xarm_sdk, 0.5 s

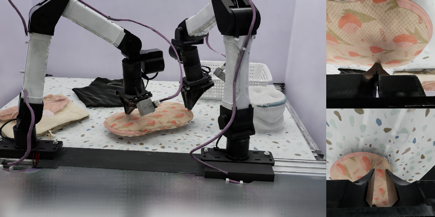R 243 -168 77, 7 -23 -97, -94 -33 1, 26. L 194 36 68, 14 0 -99, -66 74 -9, 0. Camera -948 -181 547, 92 8 -37, 9 -100 1
right.set_servo_cartesian([243.4, -167.5, 76.8, 179.4, -14.2, -70.3])
right.set_gripper_position(260)
left.set_servo_cartesian([193.8, 35.5, 67.6, -174.5, 5.7, -137.6])
left.set_gripper_position(0)

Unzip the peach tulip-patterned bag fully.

right.set_servo_cartesian([226.6, -191.6, 82.2, 179.3, -16.4, -79.3])
right.set_gripper_position(268)
left.set_servo_cartesian([186.1, 41.2, 56.7, -177.3, 4.8, -137.8])
